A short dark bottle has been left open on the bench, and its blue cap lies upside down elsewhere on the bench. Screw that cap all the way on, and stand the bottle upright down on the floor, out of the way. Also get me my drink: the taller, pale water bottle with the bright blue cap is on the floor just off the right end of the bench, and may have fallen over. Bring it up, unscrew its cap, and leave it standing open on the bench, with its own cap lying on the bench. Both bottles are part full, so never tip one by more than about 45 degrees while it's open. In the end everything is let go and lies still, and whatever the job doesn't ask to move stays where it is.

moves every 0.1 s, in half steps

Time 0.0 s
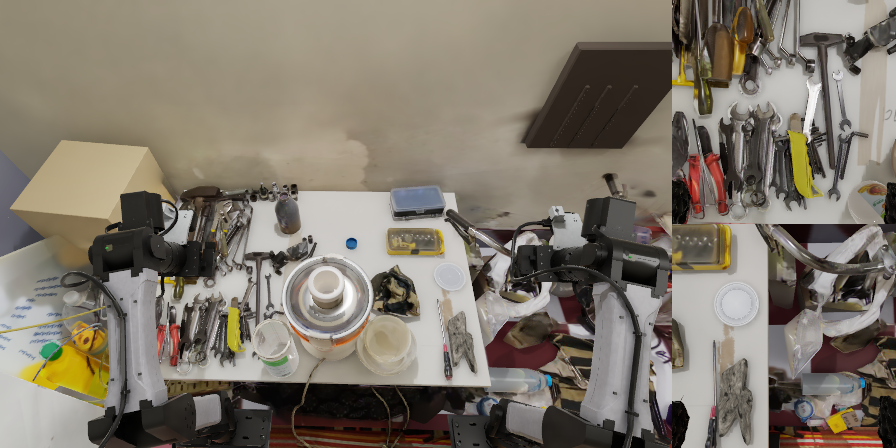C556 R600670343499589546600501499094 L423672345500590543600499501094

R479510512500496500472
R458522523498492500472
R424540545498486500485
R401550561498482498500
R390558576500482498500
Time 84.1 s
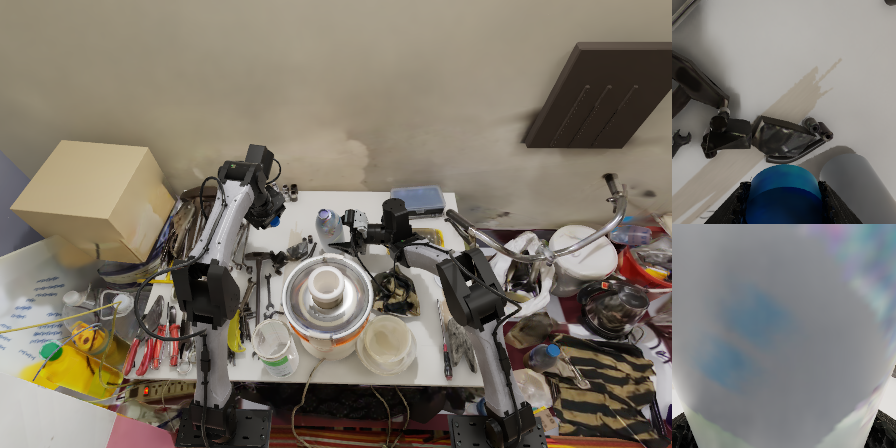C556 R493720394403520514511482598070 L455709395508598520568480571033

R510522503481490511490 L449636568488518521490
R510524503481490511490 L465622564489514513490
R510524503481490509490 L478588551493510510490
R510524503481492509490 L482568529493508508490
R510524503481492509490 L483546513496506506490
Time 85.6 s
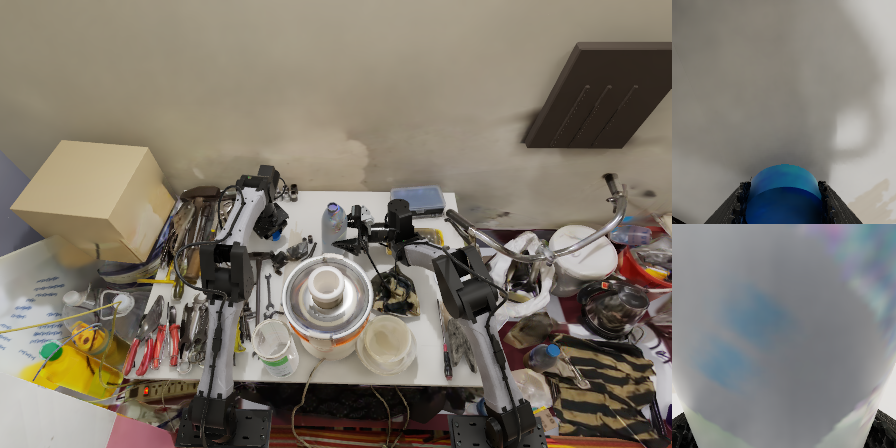C556 R495724397401512506506499600070 L450741405502600507573493568033

R502508498 L486512499
R500504498 L488506499
R500504498 L492502499
R500506496
R500504498 L500496500
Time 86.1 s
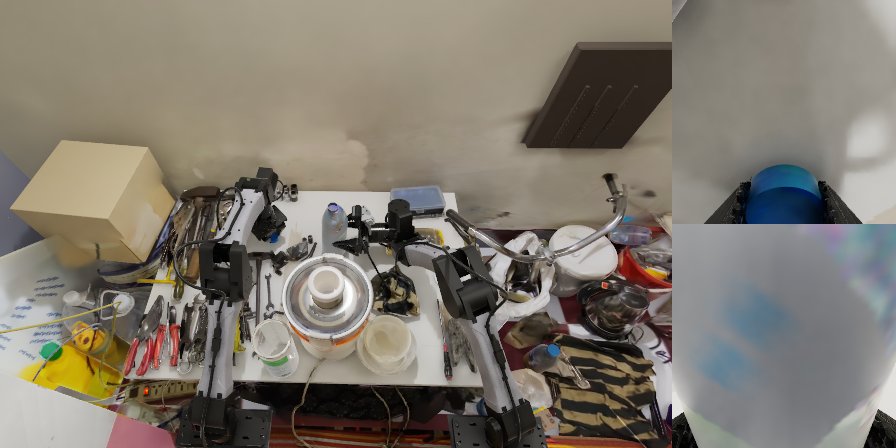C556 R495724397401512506506499600070 L449743405501600506574495567033

R500504498 L500494502
L500494502
L500492502
R500508498 L500492502
R500512498 L500492502
R500516500 L500494502
R500522500 L500494502
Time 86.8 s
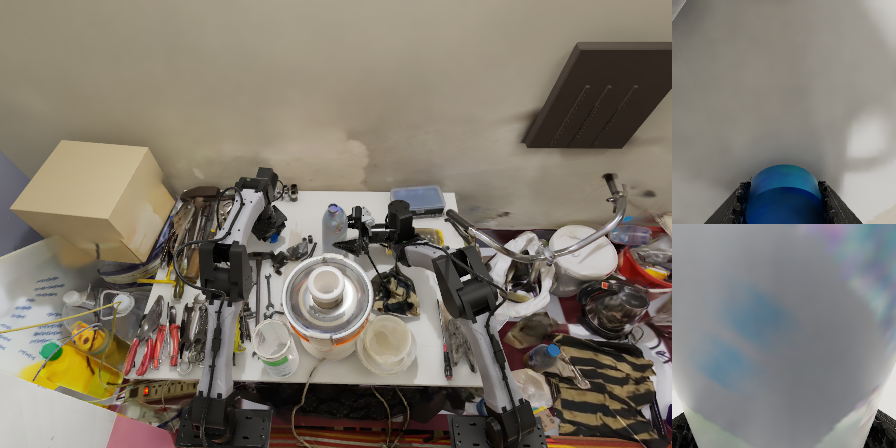C556 R496724396401512506506499600070 L449743405501600506574495567032

R500522500 L500494502
R500522500 L500494502
R500522500 L500494502
R500522500494500496490 L502494502
R500522502494502496490 L502494500
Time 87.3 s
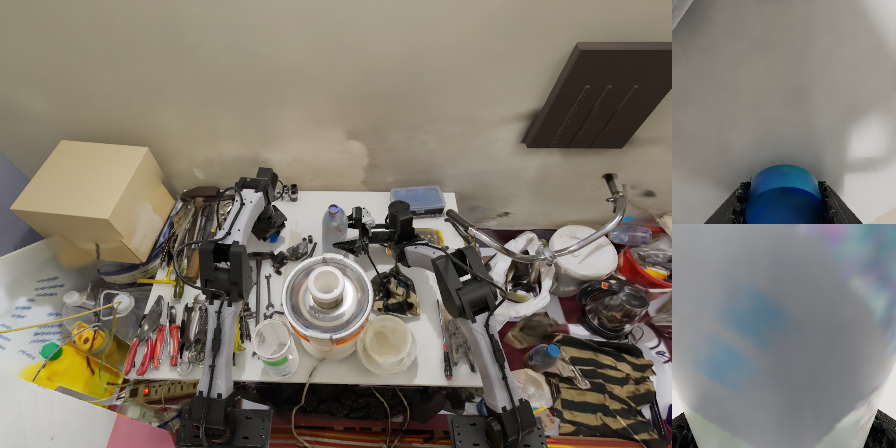C556 R495724396401511505505497600070 L448743405501600506574495567032

R500522502494502496490 L502494500
R500520500492502495490 L502494500
R500520500494502496490 L502494500
R500500500500500500490 L502494500
L502494500
L502494500
L502494500
R500500500500500500525 L502494500502500500520
R500500500500500500525 L502494502502500500520
R500500500500500500518 L502496500500500500515
R500488500
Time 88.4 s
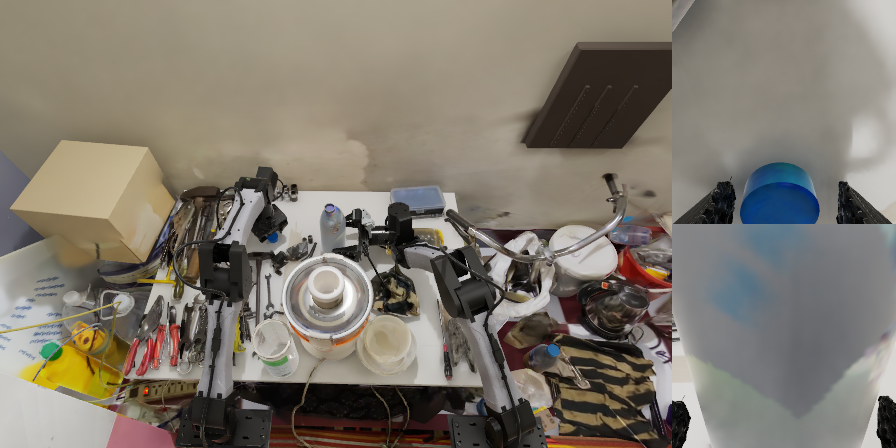C556 R496727396401511505505499600093 L449742406501600508574494567051

R500482502
R500482502
R522470500 L502476496502500500500
R544460499 L500454496504500500500
R575444496 L501420492508500499500
R595420493 L499394490512500499500
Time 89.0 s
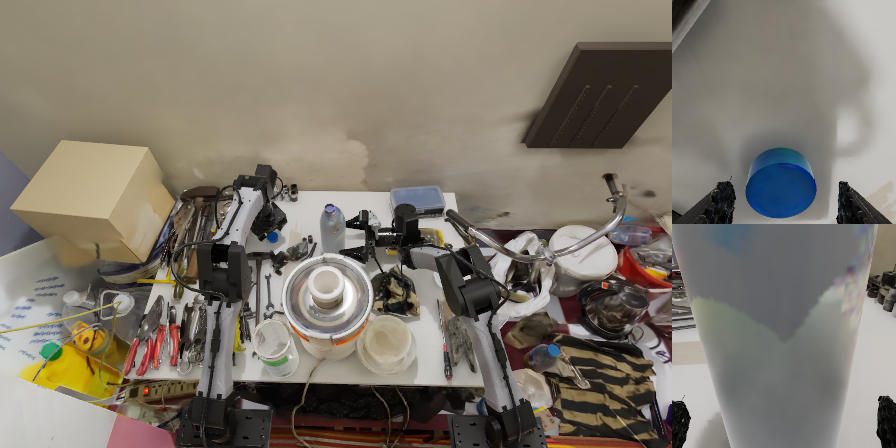C556 R503728396401513507507502600093 L449737405501600510574493567051

R589402493510496505500 L499392492512500499500
R573400489512494505500 L501404492510500499500
R539428483510492505500 L501444492
R514454477504490502500 L501478488
R500470478502492502500 L501496488
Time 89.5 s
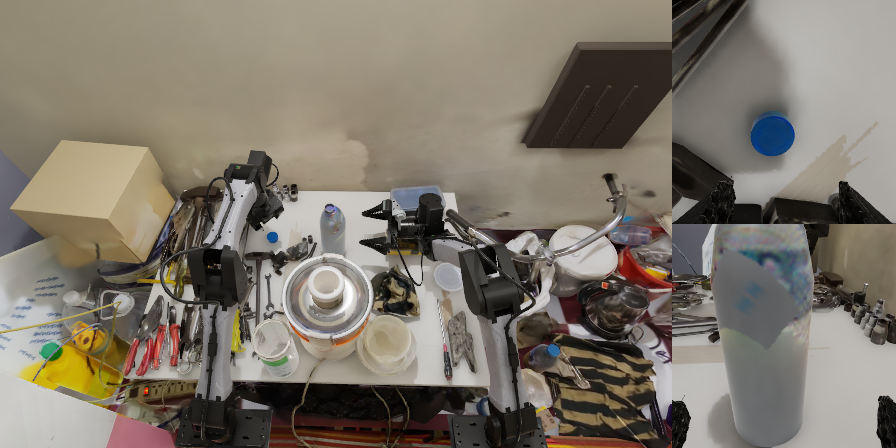C556 R515719398401511508508498600093 L448724405502599516574488566051

R497472480502494502500 L501496492
R497468482504494502500 L500496494
R497466484504494502500 L500496496
R497464490506494502500 L502496500
R499468492506496502500 L502496500
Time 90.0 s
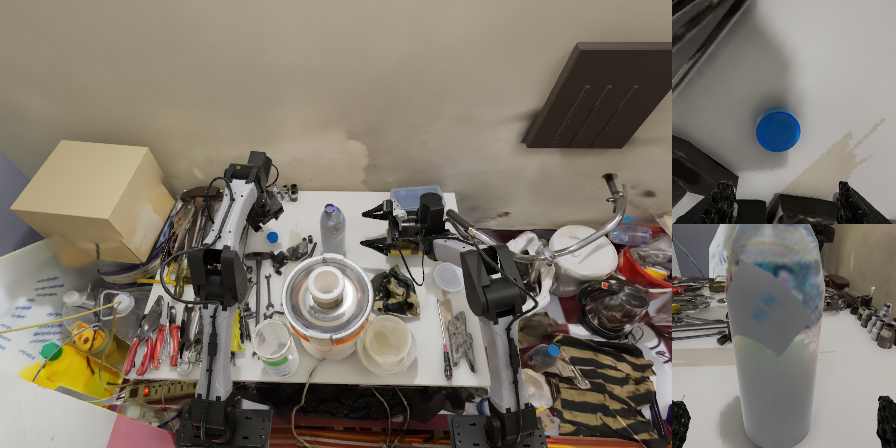C556 R515716396401511506506498600093 L448724404502599515574489567051

R498484496 L502496500
L500496502
R498508500
R498508500
R498508500
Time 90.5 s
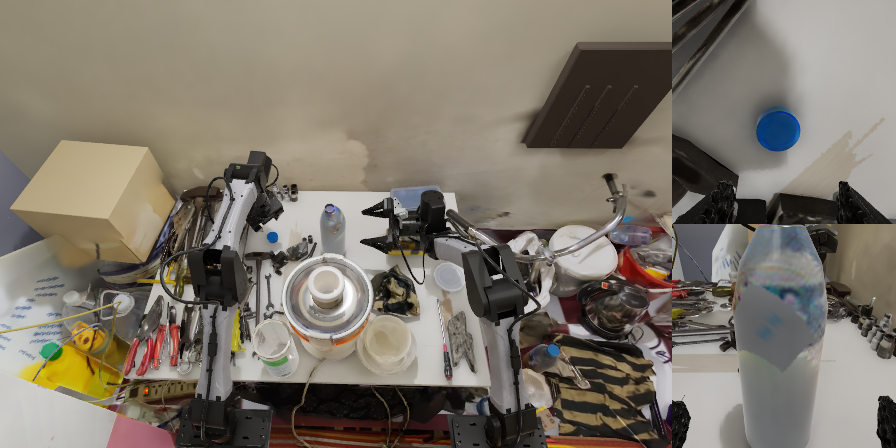C556 R515714396401510506505496600093 L448724404502599515574489567051

R498508500
R498508500
R498508500
R498508500
R498506500
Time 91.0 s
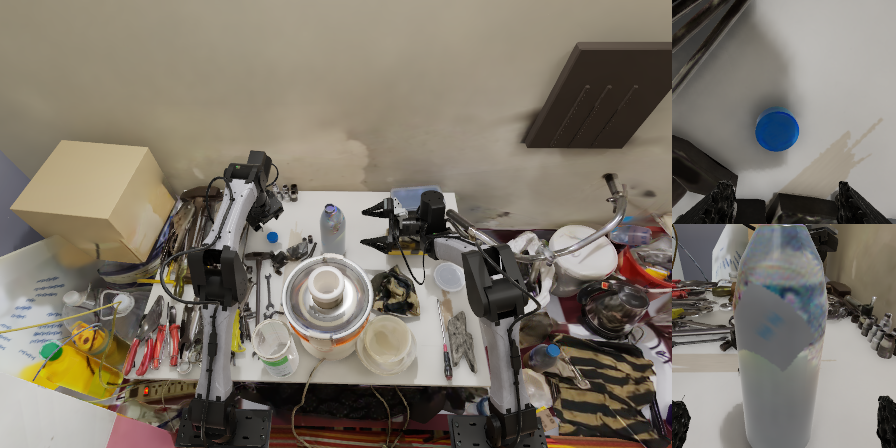C556 R515714396401510506505496600093 L448723404502599515574489566051

R500506500
R498506500
R498506500
R500504502
R500504502
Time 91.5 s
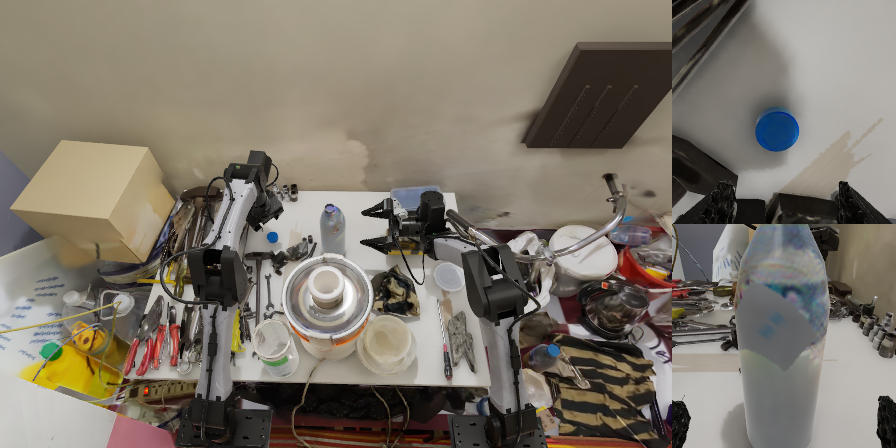C556 R515714396401510505505497600093 L448723404502599515574489566051

R500504502
R500504502
R500504502
R500504502
R500504502
R500504502
done
